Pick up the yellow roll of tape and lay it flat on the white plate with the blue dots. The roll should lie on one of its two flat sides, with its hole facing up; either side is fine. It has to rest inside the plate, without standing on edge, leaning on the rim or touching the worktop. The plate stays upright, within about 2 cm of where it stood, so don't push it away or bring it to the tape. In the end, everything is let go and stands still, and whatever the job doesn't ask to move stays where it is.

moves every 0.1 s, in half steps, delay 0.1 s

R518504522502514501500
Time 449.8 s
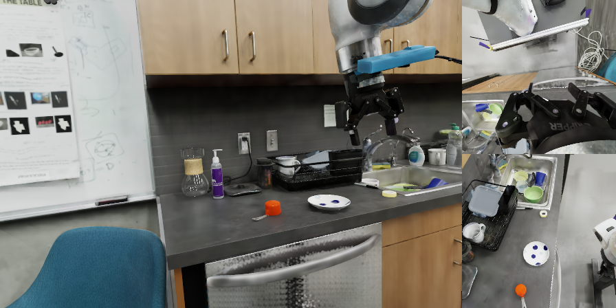C506 R582515388517598499403517485086e646436296

R535508546503530504500
R550512570504538504500
R559514585504538504500
R561516588504536504500
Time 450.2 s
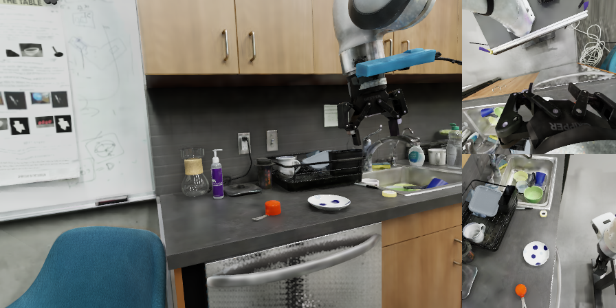C506 R586515393516599498401516497086e645435296

R546514570504528502500
R544514569504526502500
R547514572504528500500
R553514582506532501500
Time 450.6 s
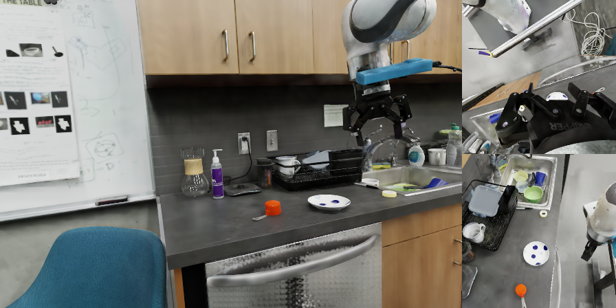C506 R595518404513599497402513513086e640433300

R544512569504526500500
R545512571504526502500
R547512577504528502500
R553510587504530502500
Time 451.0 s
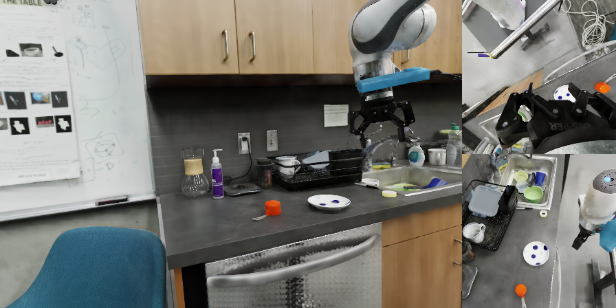C506 R601521411511599497404512524086e638431304

R542506572502524501500
R542510577502526501500
R545512580504528500500
R551514590504532500500
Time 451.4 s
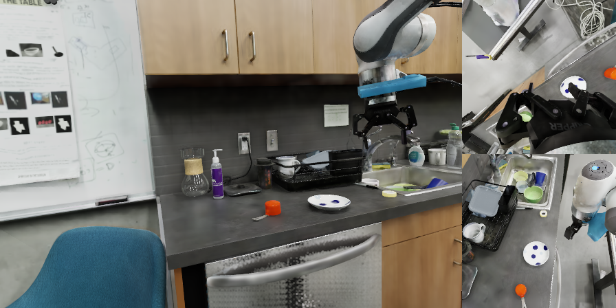C506 R609523421509600497408510538086e635429311

R543510575503526499500
R544512578502526501500
R547514581502528501500
R554518589504530502500
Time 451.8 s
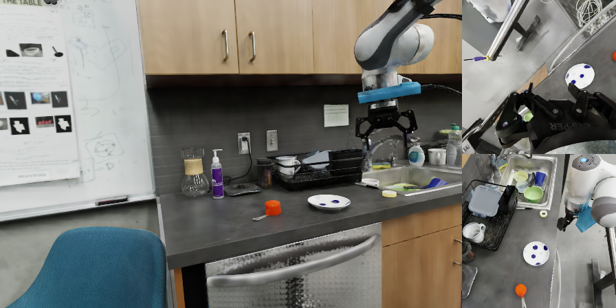C506 R615526430507600496414508550086e634427319

R545514576503524499500
R546518579503526499500
R547520581503528499500
R554524589504532502500
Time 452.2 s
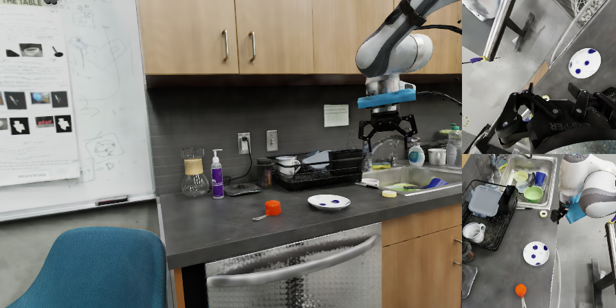C506 R621529438506600497420507560086e634426327

R546520574504526502500
R549524578502526501500
R550528580503528499500
R555530587504530500500
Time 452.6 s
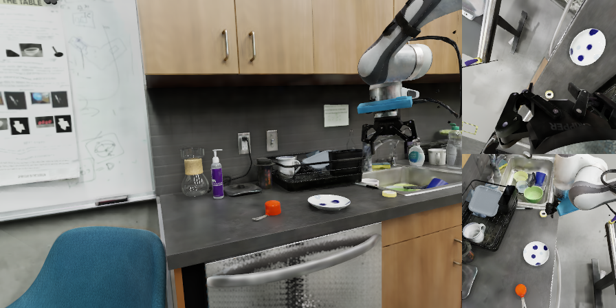C506 R628533447504600497429505570086e634426337

R546526574503524499500
R548530575502526501500
R549534578503528499500
R552540584504532500500
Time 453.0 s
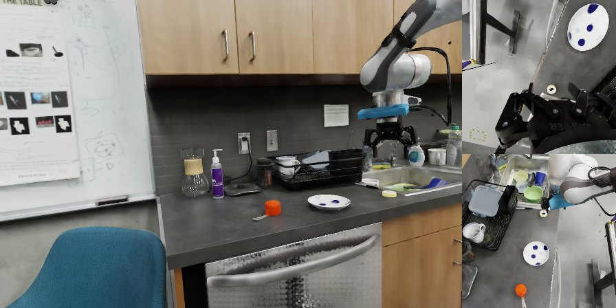C506 R635538457502600498439503579086e636427347

R543534570503526499500
R543542570502526501500
R544548573504528500500
R548552575504530500500
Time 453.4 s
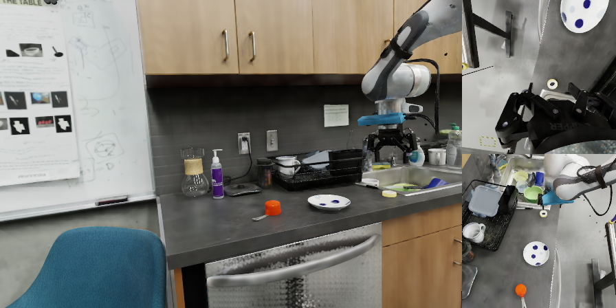C506 R640544464500600498449502586086e638429356

R540544564504524500500
R533544554502516501500
R525542548503510499500
R522538542501506498500
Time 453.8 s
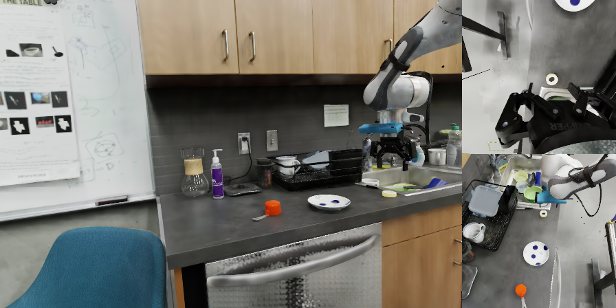C506 R646552471500600499458500591086e640432365

R519534538
R519526534
R518520531
R517516529
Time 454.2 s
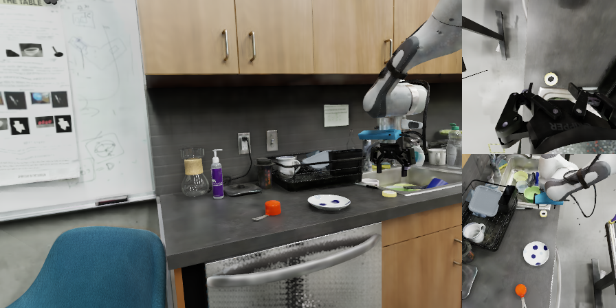C506 R647557474499600499459501591086e641434370

R518514527
R519514525
R519514525
R518510522
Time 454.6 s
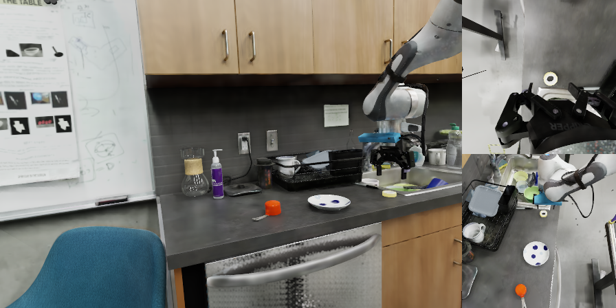C506 R648560475499600499460501591086e641436372

R514506521
R513502518
R512498517
R512498517
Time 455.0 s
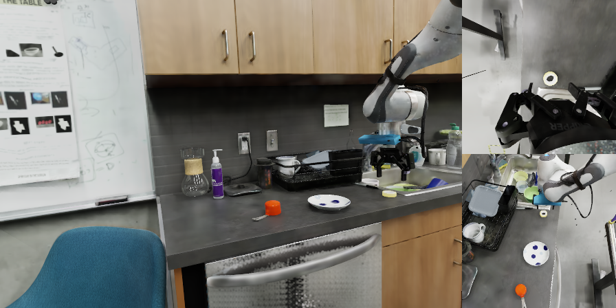C506 R648561476499600499460501592086e641436373

R513498515
R511498514
R507500508
R504500506
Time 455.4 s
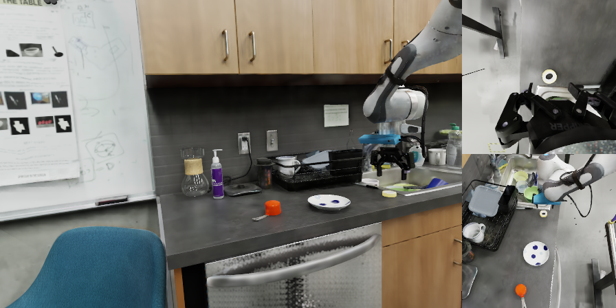C506 R649560477500600500459500591086e642437374

hold
hold
hold
hold
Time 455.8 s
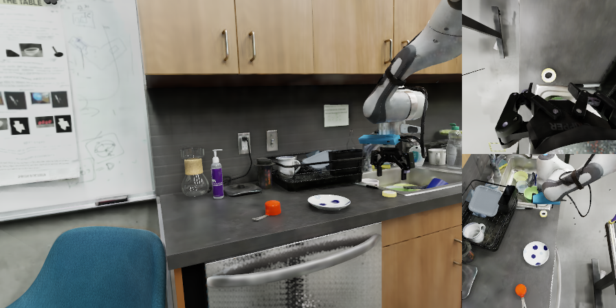C506 R650560478500600500460500592086e642437375

hold
R496522500500500500491
R490538502500500500491
R489546504500500500494
R488550501
R489544499
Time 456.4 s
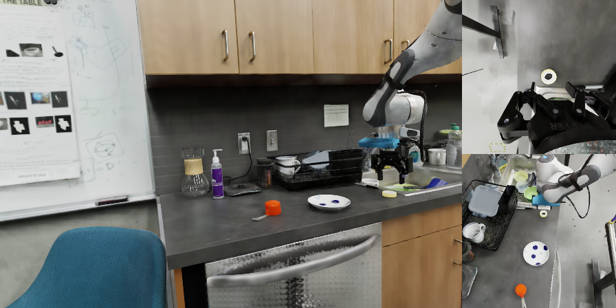C506 R649564479500600500460500592076e642438377

R491536500
R492530498
R492524498
R493522496
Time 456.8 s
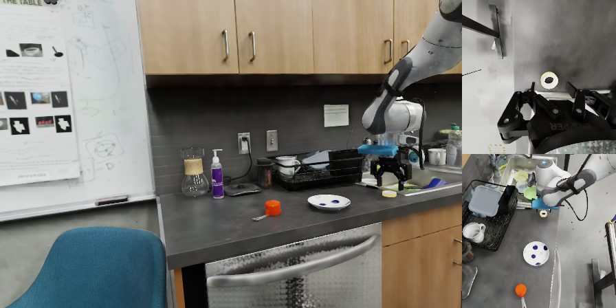C506 R649571479500600500460501592076e642441380

R493516496
R495516497
R495516497
R496512496
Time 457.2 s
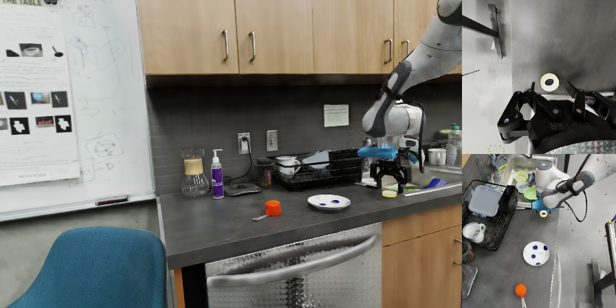C506 R649573479500600500460500592076e642441381

R496508496
R496504496
R496502496
R496500496
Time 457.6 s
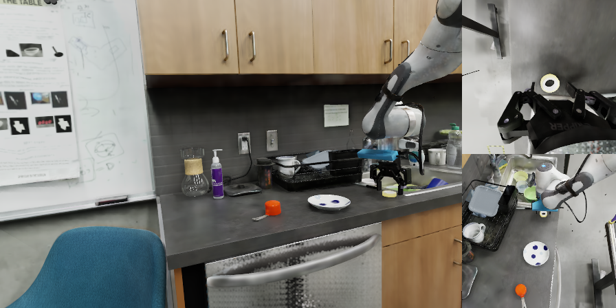C506 R648574479500600500460500592076e642442382

R496500496
R496500494500500500460
R498500495500500500460
R501500494500500500460
R503500495500500500460
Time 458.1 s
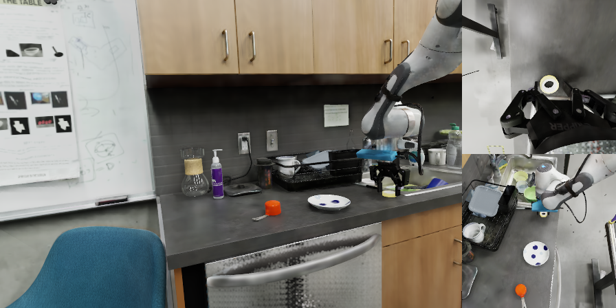C506 R648574479500600500460500592054e642442382

R502498496500500500460
R501498498500500500460
R499498497500500500460
R499498497500500500460
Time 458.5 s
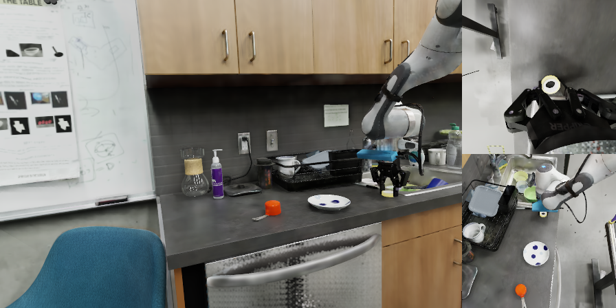C506 R648574479500600500460500592045e642442382

hold
hold
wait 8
R497478501
R494460499
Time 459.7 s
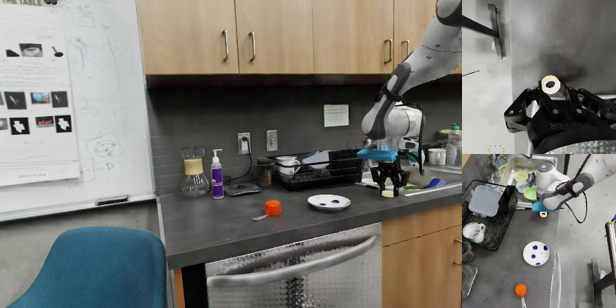C506 R648574479500600500460500592045e642441381

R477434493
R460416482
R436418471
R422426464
